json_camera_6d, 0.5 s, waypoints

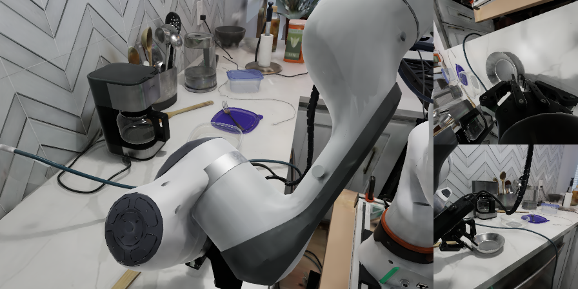R -8 191 571, 22 32 92, -32 91 -25, 18. Camera 518, 1 -81 -59
{"arm": {"position": [-0.008, 0.191, 0.571], "rotation": [0.922, 0.241, -0.304, -0.320, 0.915, -0.246], "gripper": 0.018}}

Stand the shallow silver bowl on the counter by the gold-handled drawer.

{"arm": {"position": [-0.016, 0.153, 0.515], "rotation": [0.921, 0.230, -0.314, -0.313, 0.917, -0.246], "gripper": 0.079}}
